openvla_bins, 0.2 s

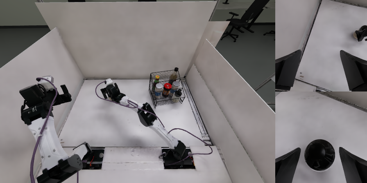R -255 0 978, -48 -37 80, 85 -41 32, 90. L -462 32 640, -25 -37 90, 96 -22 17, 92. Camera 850, -1 -63 -77

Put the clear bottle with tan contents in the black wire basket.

128 128 128 128 128 129 253 128 128 128 128 128 128 255
